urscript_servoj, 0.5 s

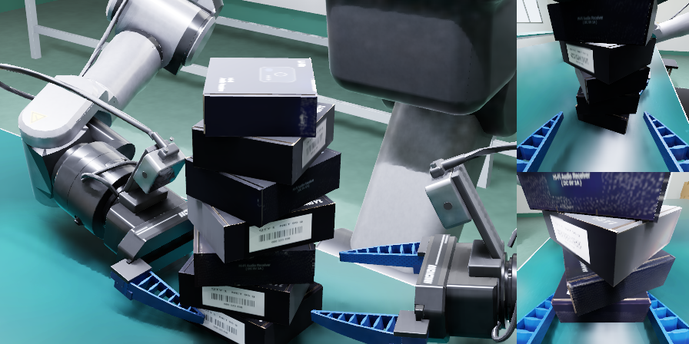R joints -30 -25 22 -59 70 -70 -14, 364 16 16, 2 96 -27, 100 -2 0, 92. L joints -5 39 -11 -80 -52 -66 17, 345 137 62, 33 -93 -14, -94 -34 0, 101. Camera 885 463 465, -72 -56 -42, -62 79 1
servoj([-0.5203, -0.4329, 0.3901, -1.0331, 1.2218, -1.2163, -0.2420]) # right
rq_move(22) # right
servoj([-0.0854, 0.6795, -0.1852, -1.4000, -0.9044, -1.1516, 0.2911]) # left
rq_move(0) # left

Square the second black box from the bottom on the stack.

servoj([-0.5946, -0.4185, 0.3854, -0.9151, 1.2100, -1.2660, -0.2889]) # right
rq_move(49) # right
servoj([-0.0970, 0.6688, -0.1930, -1.3896, -0.9096, -1.1448, 0.2938]) # left
